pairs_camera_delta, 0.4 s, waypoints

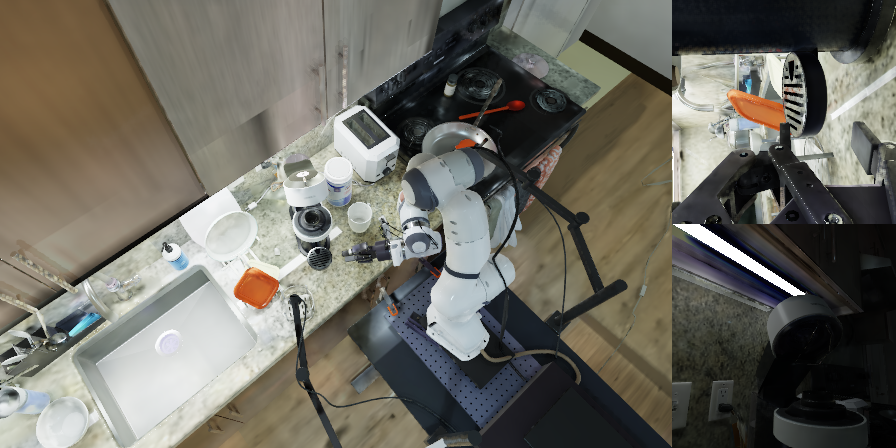R 38 120 1596, -97 16 17, 23 44 87, 48. Camera 1556, -1 -47 -89

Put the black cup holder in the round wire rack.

position x=-8 y=+2 z=+6 rotation rx=-0.3 ry=-1.8 rz=+3.3 grip=-1
